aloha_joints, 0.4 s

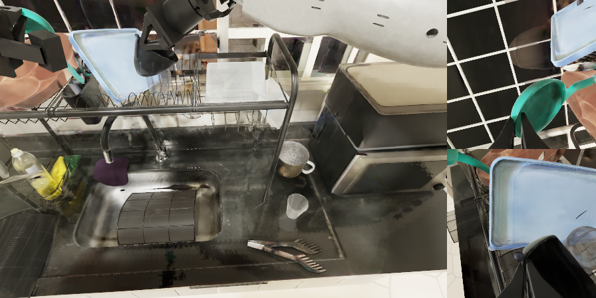R joints -100 -24 88 90 -100 -41 7, 614 212 594, 21 79 -57, 95 -31 -9, 3. L joints 48 100 -36 -135 -6 36 18, 532 368 671, 100 0 -6, -6 23 -97, 7. Torso joints -119. Base. Head 0 49. Camera 158 59 786, 66 -1 -75, -1 -100 0
[0.835, 1.752, -0.630, -2.363, -0.105, 0.630, 0.316, 0.07, -1.753, -0.421, 1.543, 1.571, -1.747, -0.719, 0.115, 0.03, -0.119, 0.000, 0.000, 0.000, 0.000, 0.852]

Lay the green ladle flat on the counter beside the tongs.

[0.870, 1.802, -0.630, -2.384, -0.054, 0.616, 0.314, 0.00, -1.796, -0.430, 1.572, 1.578, -1.770, -0.710, 0.115, 0.00, -0.119, 0.000, 0.000, 0.000, 0.000, 0.851]
